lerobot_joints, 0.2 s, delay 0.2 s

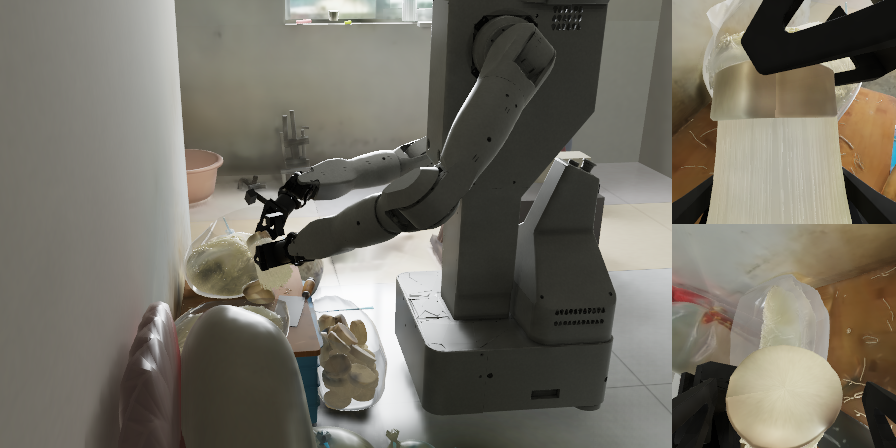R joints -6 -24 24 90 -74 -34 -1, 603 -54 212, 57 70 -43, 19 -63 -75, 89. L joints 46 40 -89 -83 52 -4 7, 580 -1 172, 46 -78 -42, -86 -50 -1, 66. Camera 552 1806 921, -8 -94 -34, -100 9 0
{"right_j1.pos": -6.2, "right_j2.pos": -24.0, "right_j3.pos": 24.3, "right_j4.pos": 90.1, "right_j5.pos": -74.2, "right_j6.pos": -34.2, "right_j7.pos": -1.1, "right_grip.pos": 99, "left_j1.pos": 46.2, "left_j2.pos": 39.9, "left_j3.pos": -89.0, "left_j4.pos": -83.4, "left_j5.pos": 52.4, "left_j6.pos": -4.4, "left_j7.pos": 6.9, "left_grip.pos": 74}

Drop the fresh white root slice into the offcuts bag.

{"right_j1.pos": -7.3, "right_j2.pos": -24.0, "right_j3.pos": 25.9, "right_j4.pos": 89.1, "right_j5.pos": -74.6, "right_j6.pos": -33.5, "right_j7.pos": -0.8, "right_grip.pos": 53, "left_j1.pos": 46.2, "left_j2.pos": 39.9, "left_j3.pos": -89.0, "left_j4.pos": -83.4, "left_j5.pos": 52.4, "left_j6.pos": -4.4, "left_j7.pos": 6.9, "left_grip.pos": 45}
